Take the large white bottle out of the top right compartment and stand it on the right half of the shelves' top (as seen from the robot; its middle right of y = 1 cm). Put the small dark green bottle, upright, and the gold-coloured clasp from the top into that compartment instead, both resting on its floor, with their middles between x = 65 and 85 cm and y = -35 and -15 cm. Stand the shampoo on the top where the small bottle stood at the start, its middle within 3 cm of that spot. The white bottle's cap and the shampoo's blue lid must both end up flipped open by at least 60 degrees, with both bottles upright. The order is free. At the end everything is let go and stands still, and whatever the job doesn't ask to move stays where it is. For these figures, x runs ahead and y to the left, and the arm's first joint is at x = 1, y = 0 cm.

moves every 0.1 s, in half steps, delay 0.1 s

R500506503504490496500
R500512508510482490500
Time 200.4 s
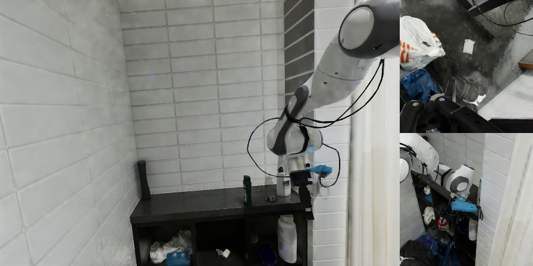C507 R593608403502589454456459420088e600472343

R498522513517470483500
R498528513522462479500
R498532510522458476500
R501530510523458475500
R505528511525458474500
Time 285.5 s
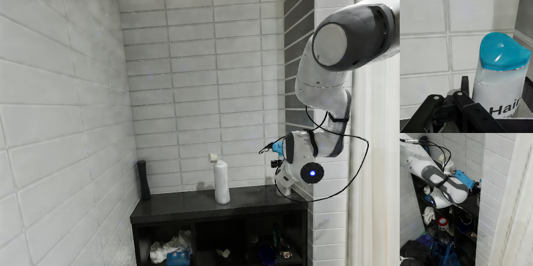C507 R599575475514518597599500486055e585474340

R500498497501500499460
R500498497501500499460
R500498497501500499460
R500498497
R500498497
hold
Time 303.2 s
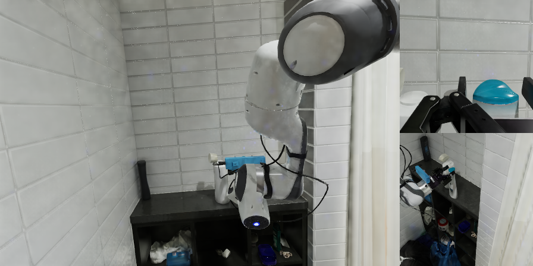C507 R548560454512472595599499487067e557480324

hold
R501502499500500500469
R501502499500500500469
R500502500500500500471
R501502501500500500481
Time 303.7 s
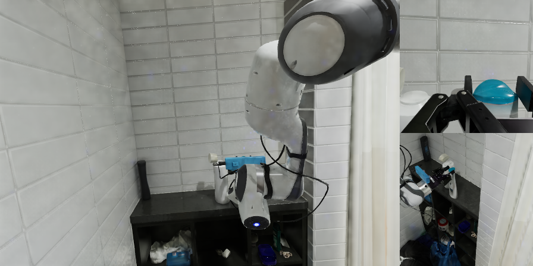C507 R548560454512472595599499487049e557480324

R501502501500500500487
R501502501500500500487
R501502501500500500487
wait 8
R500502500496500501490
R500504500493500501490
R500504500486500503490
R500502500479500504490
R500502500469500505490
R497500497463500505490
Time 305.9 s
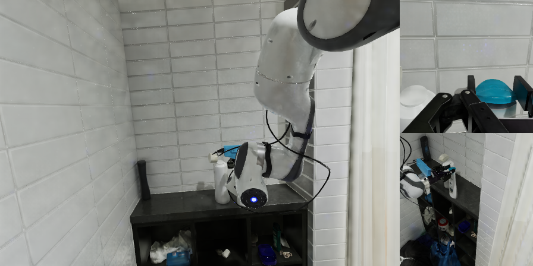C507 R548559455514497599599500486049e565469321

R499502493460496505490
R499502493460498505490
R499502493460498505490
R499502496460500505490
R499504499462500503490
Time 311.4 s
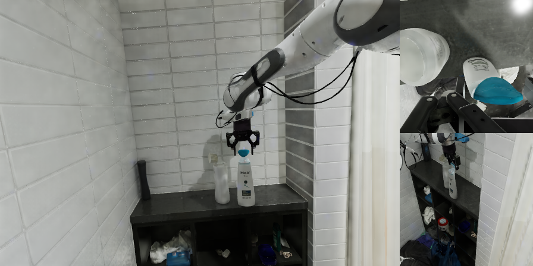C507 R549559458504599517599499487071e592470339

R496488507
R497494503
hold
hold
hold
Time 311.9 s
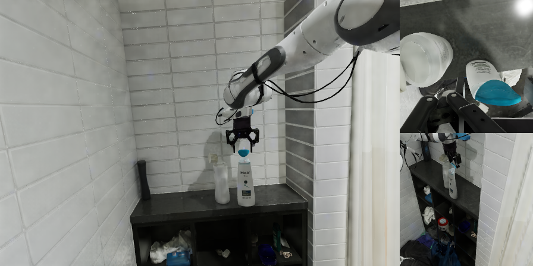C507 R549557459502598517599500487071e593469339

R498488477507500499500
R495472457514500497500
R494458433518500496518
R498446411520502495518
R501444400516504493516
R507450400511504495507
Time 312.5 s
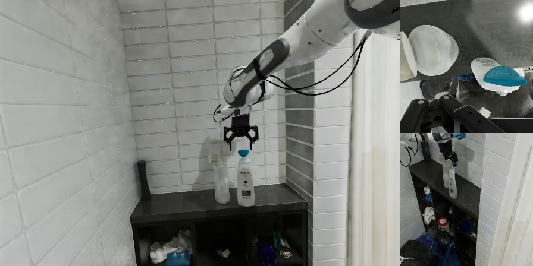C507 R545551452501597523599502489089e594463332

R509460411509504495500
R513470427509504495500
R513478441509504497500
R512488458509504497500
R511490465509504497500
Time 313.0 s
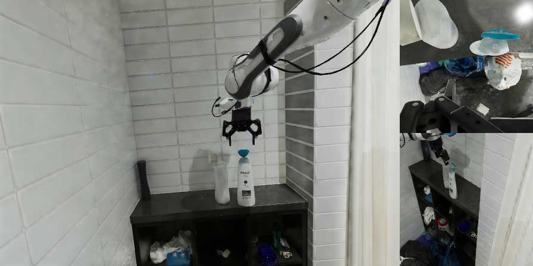C507 R544546441502597525599501489089e596454322

R509490469509504497500
R506488472507504499500
R506486472507504499500
R505486473507504499500
R503486472507504499500
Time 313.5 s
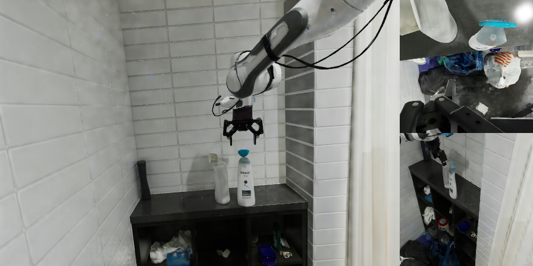C507 R545545437502597525599500490089e596452319

R505488476507506499500
R506490480507506499500
R506494486507504499500
R506494489507504499500
R504496490507504499500
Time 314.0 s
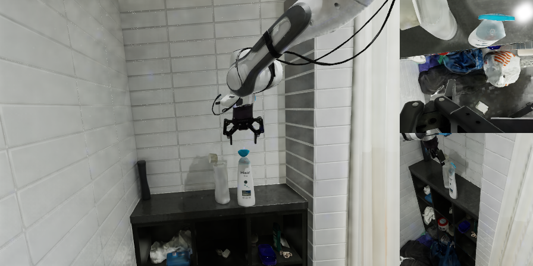C507 R545544435502597525599500489089e597451317

R506496492507504499500
R506496492506504497500
R507496493
R506496497
R504498502
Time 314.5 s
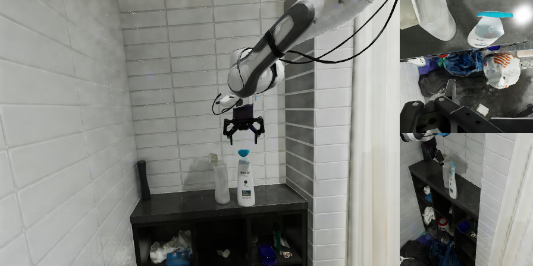C507 R545543434503596528599500487089e597450315

R504500504
R501502504
R498502504
R497502503
R497502503
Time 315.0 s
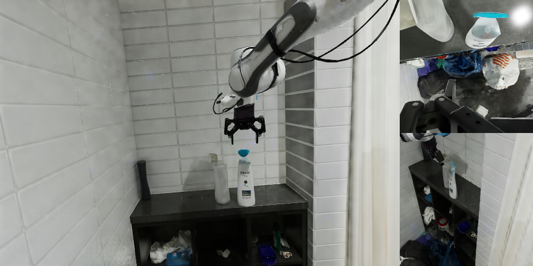C507 R545543434504596528599500487089e597450314

R497502503
R498502504
R498502504
R498502504
R498502504
R498502504
R498502504
R498500504
R498500504
R498498504
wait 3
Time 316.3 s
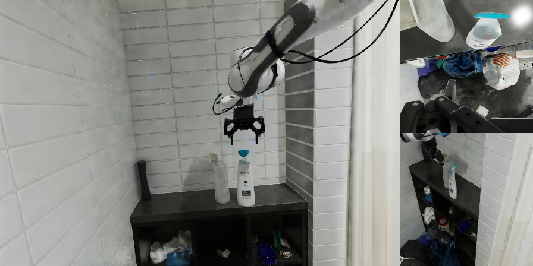C507 R545543434504596528599500487089e597450315

hold
hold
hold
hold
hold
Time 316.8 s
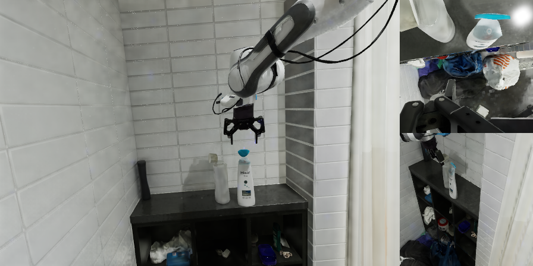C507 R545543434504596528599500487089e597450315

done
